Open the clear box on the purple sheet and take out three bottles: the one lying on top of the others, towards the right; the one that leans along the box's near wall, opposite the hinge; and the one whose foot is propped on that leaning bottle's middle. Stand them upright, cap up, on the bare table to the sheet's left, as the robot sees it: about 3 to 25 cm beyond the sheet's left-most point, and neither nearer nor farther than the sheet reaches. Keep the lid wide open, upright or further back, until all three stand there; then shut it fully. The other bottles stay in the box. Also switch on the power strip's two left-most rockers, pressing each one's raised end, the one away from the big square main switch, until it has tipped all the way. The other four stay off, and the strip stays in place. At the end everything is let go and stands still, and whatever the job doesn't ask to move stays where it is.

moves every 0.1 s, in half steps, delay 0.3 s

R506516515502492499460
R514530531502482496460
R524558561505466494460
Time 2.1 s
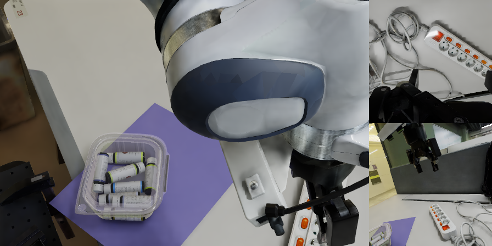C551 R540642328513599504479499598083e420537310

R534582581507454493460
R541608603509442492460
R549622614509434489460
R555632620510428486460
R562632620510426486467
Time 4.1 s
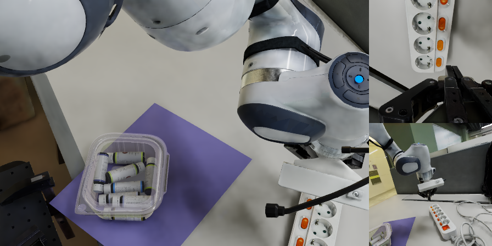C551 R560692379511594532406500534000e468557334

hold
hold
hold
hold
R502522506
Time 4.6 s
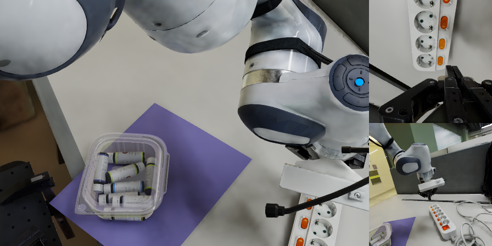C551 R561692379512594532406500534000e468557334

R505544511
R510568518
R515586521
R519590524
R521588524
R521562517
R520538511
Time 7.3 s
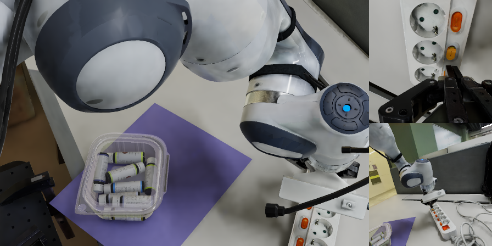C551 R565709387514593534406501534000e479569338

R504516502495502506500
R501516494495500506500
R498518494495500506500
R498516497495500506500
R498516497495500503500
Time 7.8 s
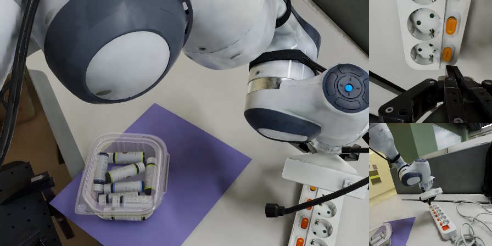C551 R567708394514593534406501534000e479571341

R498516497495500503500
R498518497495500503500
R499518498
R499514498
R499512498
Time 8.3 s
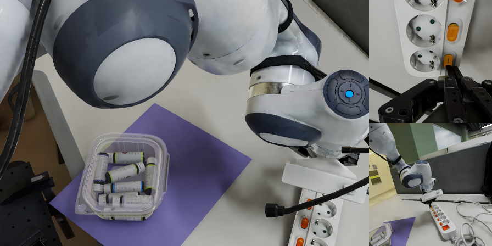C551 R567711394513593534406500534000e480573342

R498512497
R498512497
R494486499
R492458498
R482432498495502503500
R469410497493506505500
R423408487487518506500
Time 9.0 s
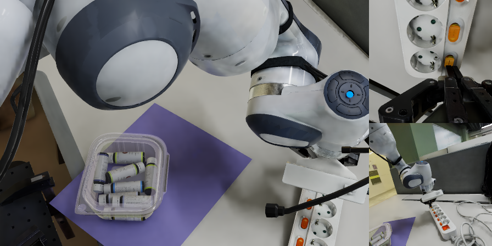C551 R567711394513593534406500534000e480573342

R379418476480528509500
R331426465473540511500
R304428457469550511500
R289426450467556508500
R294424449470556506500
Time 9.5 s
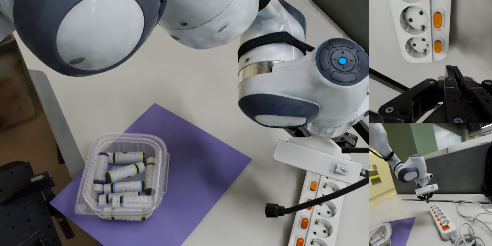C551 R561701395514595528409501542000e471565344

R339438455481544504500
R343442455483544507500
R386456457487534506500
R372452454484540508500
R398460463488532508500
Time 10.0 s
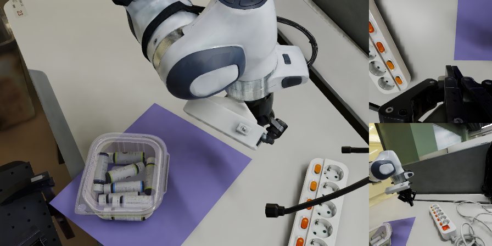C551 R531692391515599504425509566000e447550348

R369452464486538507500
R343446462481546508500
R318438457477554509500
R304432457475558510500
R318434457477554509500
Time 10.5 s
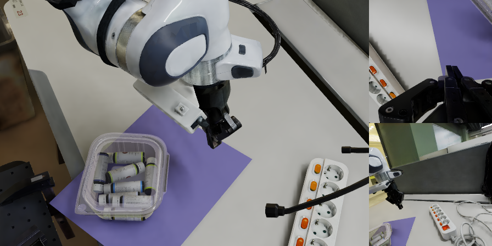C551 R512687386512599490440515579000e436543339

R336438459479550505500
R375450462482540502500
R403460464487532502500
R438474470491520501500
R460484477496514501500
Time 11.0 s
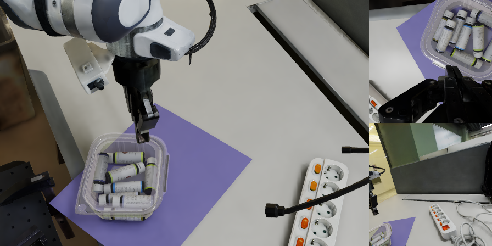C551 R480677382500596472467527590000e429538324

R472488480497510502500
R479490483498508501500
R480490485499506503500
R480490485499506503500
R482490488
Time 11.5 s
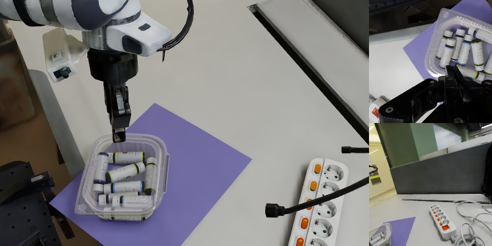C551 R473675380498595468474531592000e428537319

R486492493
R491496497
hold
hold
R503504501
